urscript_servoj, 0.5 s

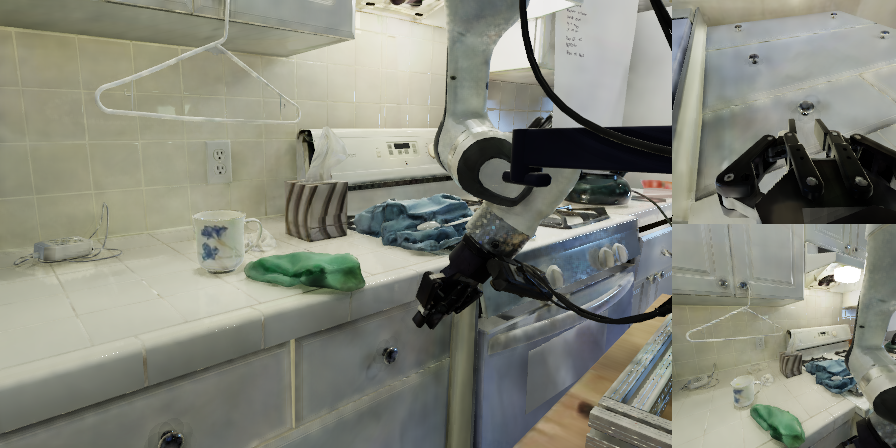R joints 47 32 -32 -152 153 143 -116, 387 65 -66, 48 23 -84, 13 94 33, 29. Camera -28 669 249, 71 -67 -20, -69 -73 0
servoj([0.8126, 0.5517, -0.5501, -2.6447, 2.6627, 2.4951, -2.0170])
rq_move(170)

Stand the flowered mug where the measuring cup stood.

servoj([0.6901, 0.0607, -0.4357, -2.7626, 1.8076, 2.8375, -0.9795])
rq_move(92)
